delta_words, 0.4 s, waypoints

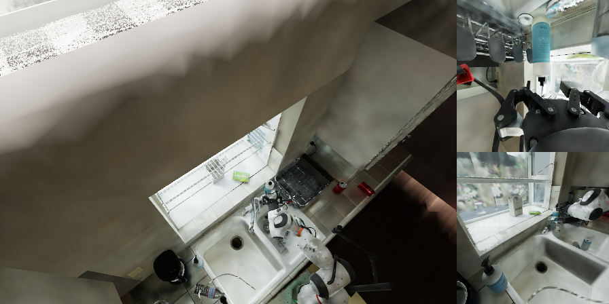R 305 1561 652, 2 19 98, -100 0 2, 76. Camera 1754, 0 84 54, 100 0 0

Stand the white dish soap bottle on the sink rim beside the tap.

R right 2 away 1 tipaway 0 close 1
